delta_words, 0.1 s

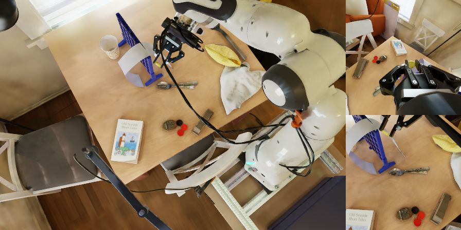R -60 949 438, -54 61 -58, -83 -27 49, 30. Camera 1236, -1 97 23, 100 1 0

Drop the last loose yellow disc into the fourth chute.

R left 26 up 25 away 43 tipnear 9 cw 5 tipleft 2 close 30
